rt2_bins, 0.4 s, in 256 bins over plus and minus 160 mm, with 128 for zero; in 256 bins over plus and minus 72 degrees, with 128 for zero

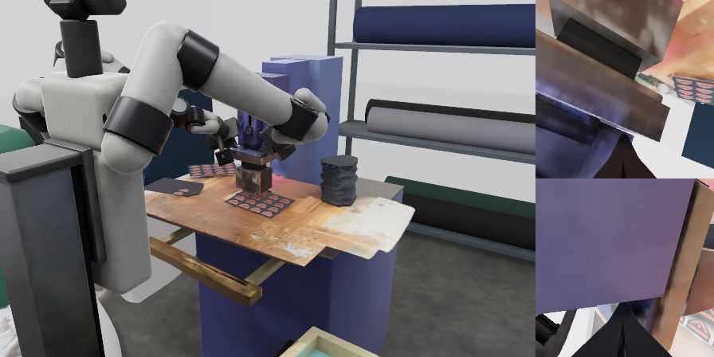R 551 5 174, 21 84 -50, 19 -54 -82, 0. L 535 95 180, 79 3 -62, -35 84 -40, 0. Camera -492 -701 534, 79 52 -34, 55 -83 0

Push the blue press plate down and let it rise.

0 128 128 126 128 128 128 255 129 127 121 128 128 128 254
